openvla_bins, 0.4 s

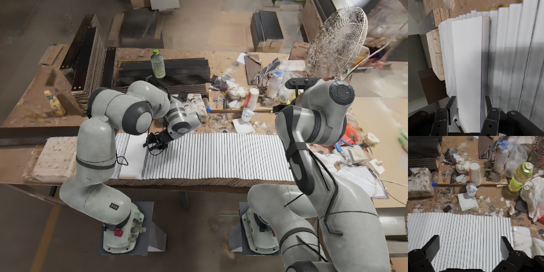R 343 -100 898, -2 2 100, 100 0 2, 88. L -317 62 1220, -83 45 33, 54 49 68, 45. Camera 1255, 2 -51 -86

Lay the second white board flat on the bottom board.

128 128 128 128 128 128 255 117 111 74 130 167 107 16
